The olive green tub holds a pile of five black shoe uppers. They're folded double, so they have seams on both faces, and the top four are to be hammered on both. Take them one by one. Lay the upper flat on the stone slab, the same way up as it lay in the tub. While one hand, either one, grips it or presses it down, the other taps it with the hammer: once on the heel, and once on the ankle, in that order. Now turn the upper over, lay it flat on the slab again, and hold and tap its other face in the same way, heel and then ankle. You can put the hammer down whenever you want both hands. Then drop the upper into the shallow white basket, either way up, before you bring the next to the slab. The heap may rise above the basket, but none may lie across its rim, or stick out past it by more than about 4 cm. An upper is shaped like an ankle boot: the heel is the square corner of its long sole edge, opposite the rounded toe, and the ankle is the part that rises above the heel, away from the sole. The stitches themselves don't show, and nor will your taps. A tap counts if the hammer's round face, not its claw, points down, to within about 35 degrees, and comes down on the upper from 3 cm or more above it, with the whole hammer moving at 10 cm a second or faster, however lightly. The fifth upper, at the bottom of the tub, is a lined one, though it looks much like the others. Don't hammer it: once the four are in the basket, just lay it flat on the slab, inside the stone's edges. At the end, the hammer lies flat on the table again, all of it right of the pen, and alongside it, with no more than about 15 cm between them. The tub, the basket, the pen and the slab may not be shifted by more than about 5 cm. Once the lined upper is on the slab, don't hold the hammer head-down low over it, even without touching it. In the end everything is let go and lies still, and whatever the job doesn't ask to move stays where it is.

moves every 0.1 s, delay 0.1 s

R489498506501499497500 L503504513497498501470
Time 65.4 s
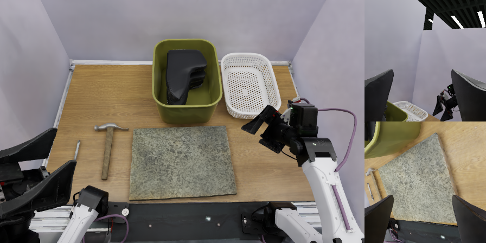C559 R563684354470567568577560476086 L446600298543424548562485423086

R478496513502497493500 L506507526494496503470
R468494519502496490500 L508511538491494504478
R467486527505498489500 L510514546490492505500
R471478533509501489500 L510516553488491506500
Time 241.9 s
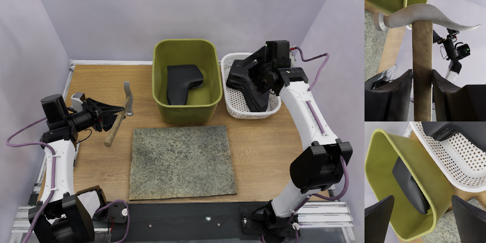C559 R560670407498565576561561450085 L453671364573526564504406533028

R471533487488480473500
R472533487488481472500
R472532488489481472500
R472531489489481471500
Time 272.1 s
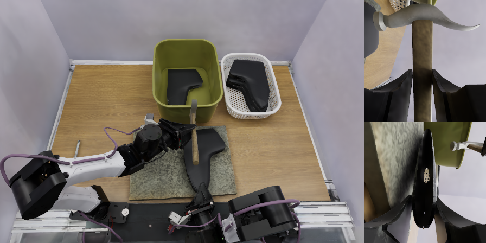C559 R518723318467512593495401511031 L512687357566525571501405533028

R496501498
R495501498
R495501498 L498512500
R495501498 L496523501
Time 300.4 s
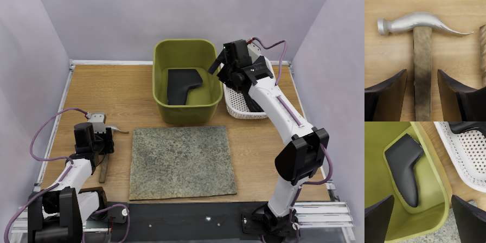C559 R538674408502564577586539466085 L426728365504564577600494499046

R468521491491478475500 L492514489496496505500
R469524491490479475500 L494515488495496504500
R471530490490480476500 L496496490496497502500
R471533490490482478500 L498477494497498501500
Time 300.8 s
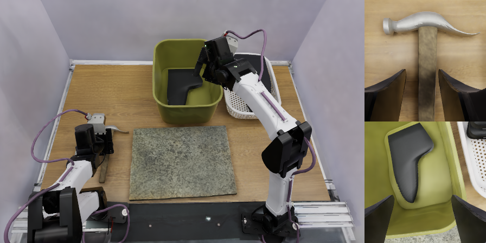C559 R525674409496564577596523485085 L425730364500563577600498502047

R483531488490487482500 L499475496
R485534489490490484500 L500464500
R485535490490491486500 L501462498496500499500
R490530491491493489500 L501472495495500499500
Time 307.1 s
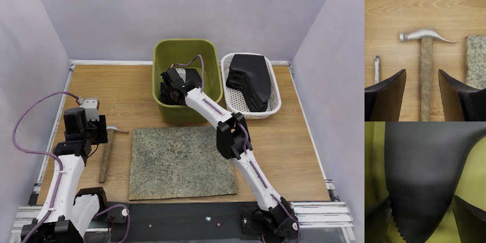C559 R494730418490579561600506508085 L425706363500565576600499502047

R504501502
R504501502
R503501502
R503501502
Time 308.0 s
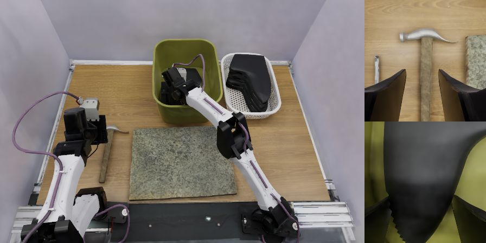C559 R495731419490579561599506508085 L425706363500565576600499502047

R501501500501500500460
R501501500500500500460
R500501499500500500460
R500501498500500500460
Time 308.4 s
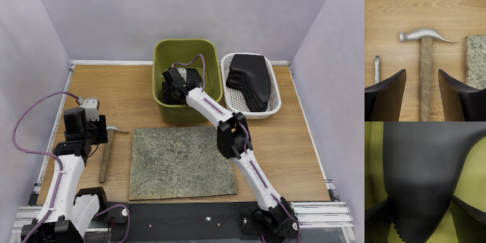C559 R495731419490579561599506508079 L425706363500565576600499502047

R500501499500500500460
R501477498506501500490
R501453498511501500490
R501430498517502499490
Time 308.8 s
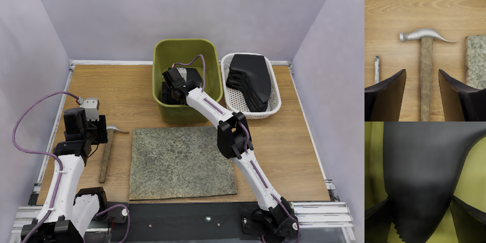C559 R496731419491578562600506508079 L425706363500565576600499502047

R497407502523502500490
R492410508523501503490
R485421509520500506490
R484416508521500506490
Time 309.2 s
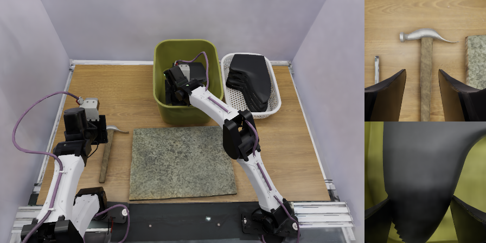C559 R500720418496573568600500506079 L425706363500565576600499502047

R488412504522500505490
R489421502520500504490
R487426502518499505490
R487413503521500506490
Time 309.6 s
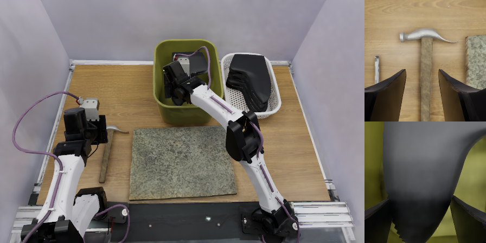C559 R500709419497566575600498506079 L425706363500565576600499502047

R488429503518500506490
R489414501521501505490
R488419501519500507490
R489425500518500507490
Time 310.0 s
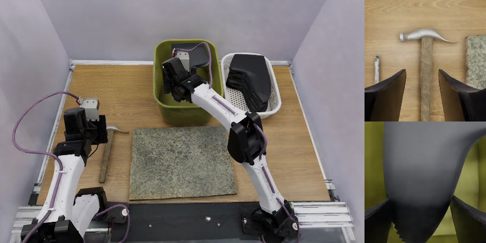C559 R499701419498560580600496506079 L425706363500565576600499502047

R489410501521500508490
R490418501519500508490
R489426500517500508490
R488409499521500508490
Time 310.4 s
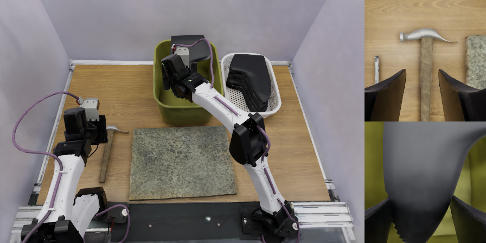C559 R500694420499554584600494505079 L425706363500565576600499502047

R488415499520500508490
R489419499519500509490
R490429497516499509490
R493415495519499509490
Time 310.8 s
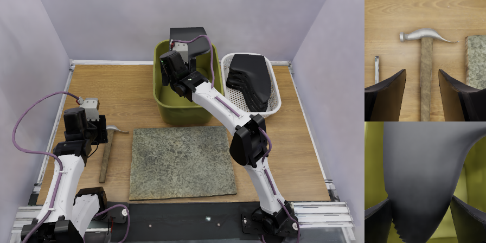C559 R499686420499548588600493505079 L425706363500565576600499502047

R493420494518499509490
R492424494517499509490
R492408491521498510490
R492418492519498509490
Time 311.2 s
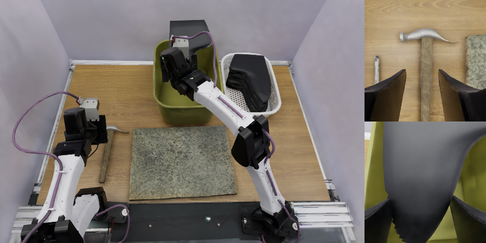C559 R499679420499543590600493505079 L425706363500565576600499502047

R492427492516498509490
R495431481515494509490
R498435471514490509490
R500439459513485509490
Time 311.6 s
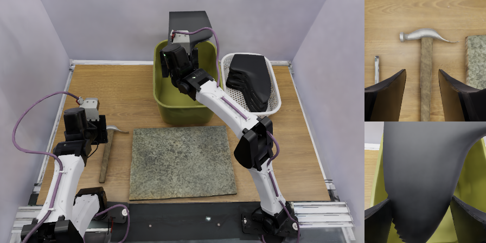C559 R499672419497537593600493506079 L425706363500565576600499502047

R494437467514486511490
R490438466514483512490
R488447465512481512490
R490461457509478510490
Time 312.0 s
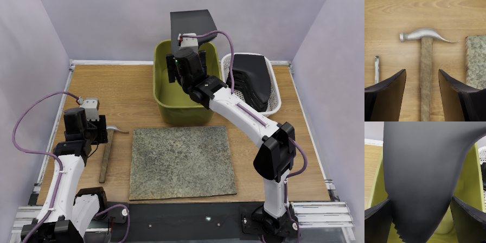C559 R504666409488534593599494515078 L425706363500565576600499502047

R491462452508477509490
R490456452510476511490
R490453452510475511490
R489455452510475511490
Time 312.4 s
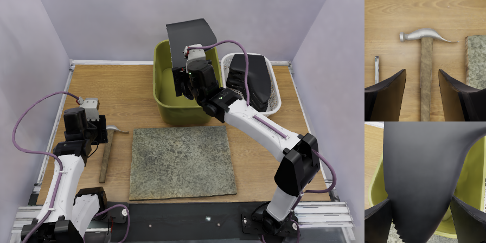C559 R507667397473536589595495531078 L425706363500565576600499502047

R489458452509475511490
R490462453509475510490
R491465452508475510490
R492465452508475509490
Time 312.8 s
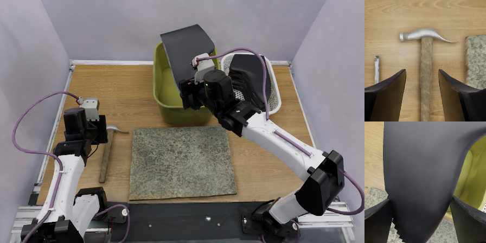C559 R509665383456535582588498548078 L425706363500565576600499502047

R493465451508475509490
R494466451508475509490
R496472451507475508490
R498479451505475506490
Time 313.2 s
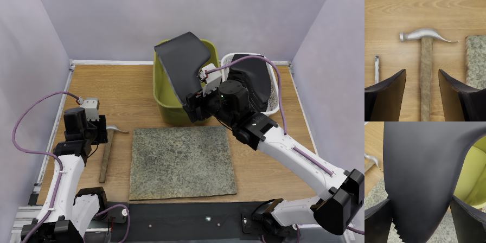C559 R510662370440532573577500564078 L425706363500565576600499502047

R499487452503475504490
R499494453502476502490
R499502455501476500490
R499508456500477499490
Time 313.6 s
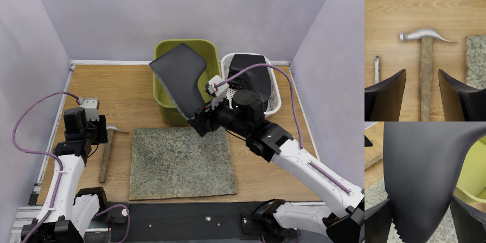C559 R512663358427532561564501577078 L425706363500565576600499502047

R499514461499479498490
R498517465498481497490
R497521470498483496490
R496523474498484496490
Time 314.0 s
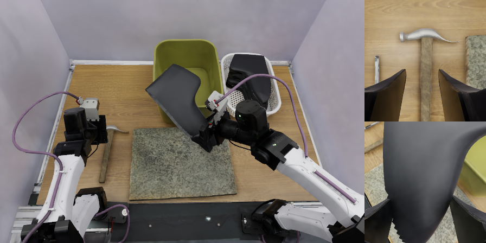C559 R514672349422540547552501585078 L425706363500565576600499502047

R496525478498486496490
R495525481498487496490
R494524483498487496490
R493525484498488496490
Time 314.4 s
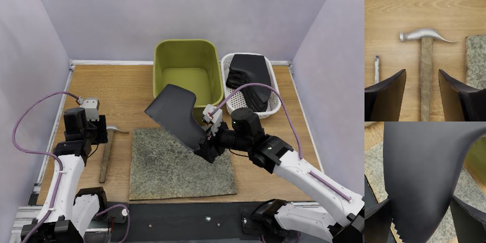C559 R516685344422550538545502589078 L425706363500565576600499502047

R492529485497488495490
R492532484496488495490
R491532485496488495490
R490531484496487495490
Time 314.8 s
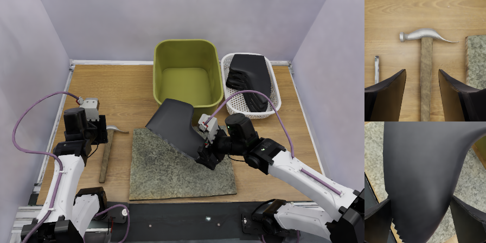C559 R517697341426560532541503591078 L425706363500565576600499502047

R489530484496487496490
R487529484496487496490
R487529485497487498490
R485525488498488499490
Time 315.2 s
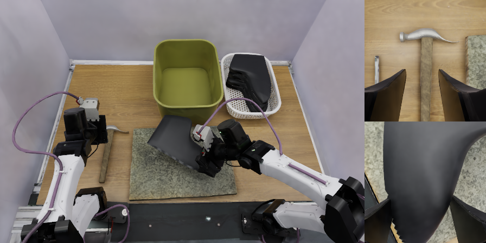C559 R519711337432570522537506593078 L425706363500565576600499502047

R484514492500490502490
R482508495501491505490
R481505497502492507490
R482506497502493507490
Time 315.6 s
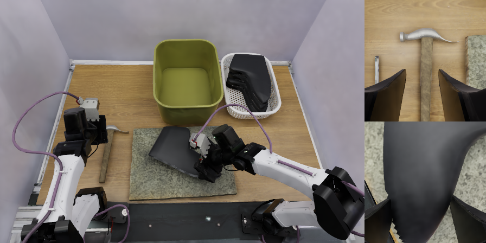C559 R520720335436575517533507594078 L425706363500565576600499502047

R482502497502493507490
R481498497502493507490
R480495499503493508490
R481497498502494508490
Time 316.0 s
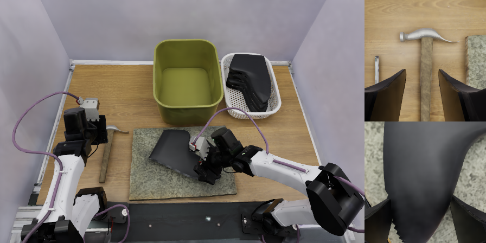C559 R520724335436575516532507594078 L425706363500565576600499502047

R482500497501494507490
R483500496501494507490
R482499497501494507490
R483497496501494507490
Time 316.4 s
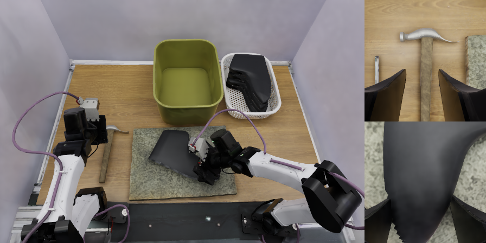C559 R519727335436575517532506595078 L425706363500565576600499502047

R483497496501494507490
R484497495500494506490
R485497494499494505490
R486497493499494505490
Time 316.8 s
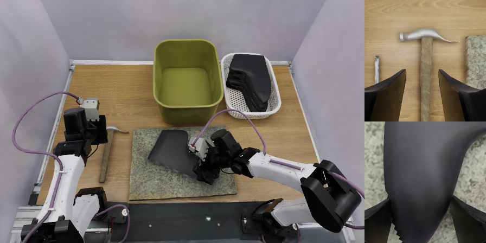C559 R519727336435574518532505595078 L425706363500565576600499502047

R486497493499494505490
R486497493499494505490
R487497493499495505490
R491497492498495504490
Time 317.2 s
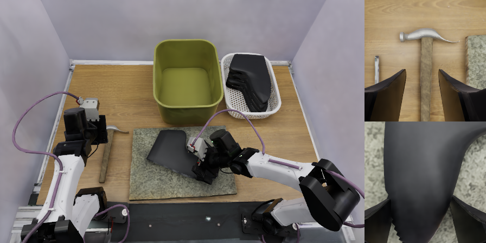C559 R517727336433572517530505595078 L425706363500565576600499502047

R494497493498497502490
R498498496
R500498499
R502498502
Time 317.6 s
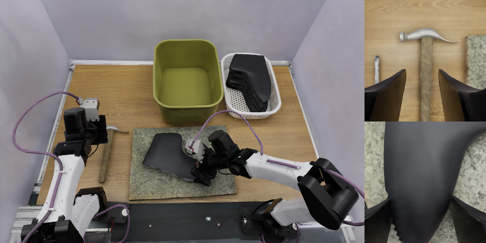C559 R515726334430571513525507596078 L425706363500565576600499502047

R502499503
R502499503
R502499503
R502499503
R502499503
R502499503
R502499503
R502499502
R501499502
R501499502
R501499501
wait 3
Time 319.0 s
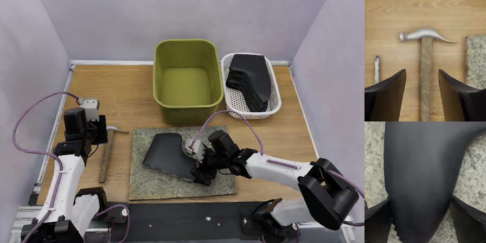C559 R515726334431571513526507596078 L425706363500565576600499502047

R500499500500500501514
R499499500500500501508
R499499500500499501508
hold
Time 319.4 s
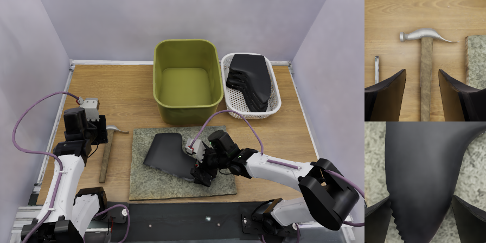C559 R515726334432572514527508596084 L425706363500565576600499502047

R498499500
R498499500
R499479500501499501500
R500458500
R506447498500502497500
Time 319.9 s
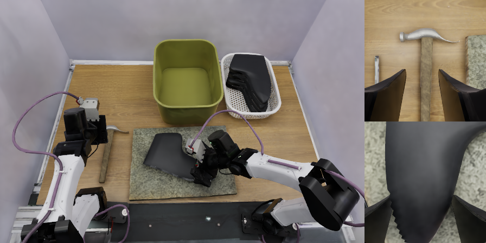C559 R515725334432572514527508596085 L425706363500565576600499502047

R512447496499504493500
R524464489495507486500
R533480483491510480500
R537485481490512478500
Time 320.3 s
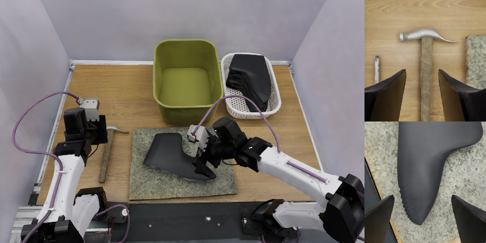C559 R516705336432571520531503595085 L425706363500565576600499502047

R538482481491512478500
R538479483493513478500
R538477484494513478500
R530488486494510483500
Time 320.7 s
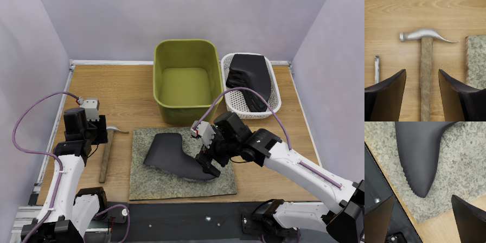C559 R523696333446581522541503591085 L425706363500565576600499502047

R523498489495507487500
R517508491495504490500
R511508494497503493500
R506506496498502495500
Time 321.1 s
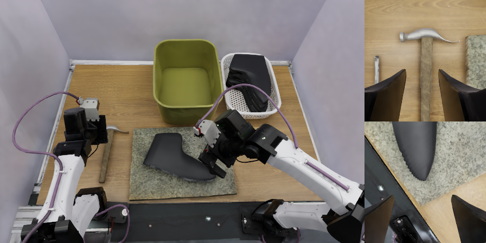C559 R529693331455587522546502589085 L425706363500565576600499502047

R503505498499501496500
R502504498
R501503499
R500503500
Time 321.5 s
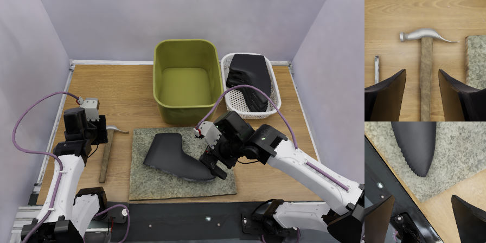C559 R530693330458588522547501588085 L425706363499565576600499502047

R499502501
hold
hold
hold
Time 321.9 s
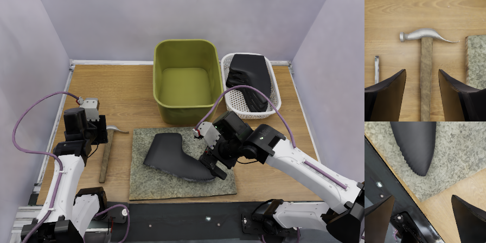C559 R530694330459589521548501588085 L425706363499565576600499502047

hold
hold
hold
hold
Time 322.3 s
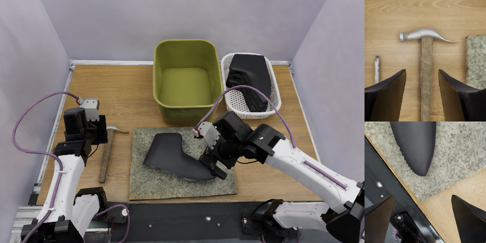C559 R530694330459589521548501588085 L425706363499565576600499502047

hold
hold
hold
hold
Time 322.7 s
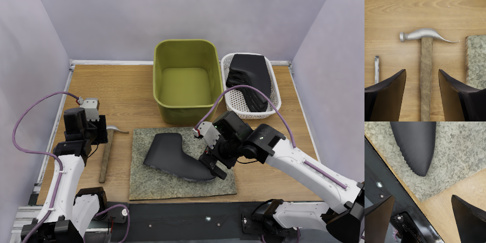C559 R530694330459589521548501588085 L425706363499565576600499502047

hold
hold
hold
hold
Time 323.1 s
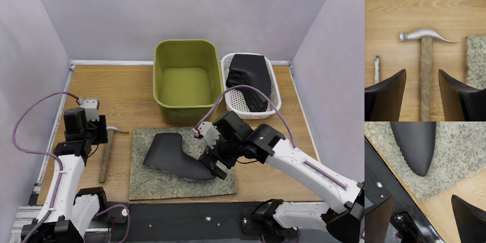C559 R530694330459589521548501588085 L425706363499565576600499502047

done
